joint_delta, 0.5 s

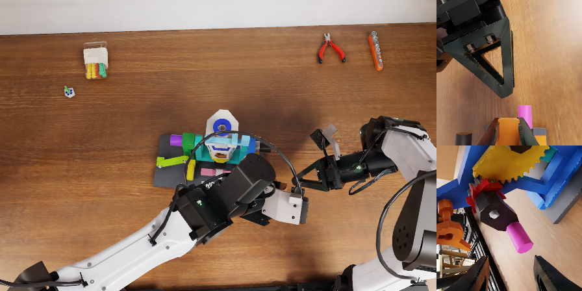R joints -13 102 59 -76 -57 -52, 247 -159 130, -6 88 -47, 35 -43 -83, 35. L joints -56 82 58 -17 8 50, 214 -104 187, 29 -68 -67, -86 12 -50, 13. Camera 33 35 906, 36 -2 -93, -4 -100 1

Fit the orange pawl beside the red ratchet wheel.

R514452466518497559501 L500500500500500500487
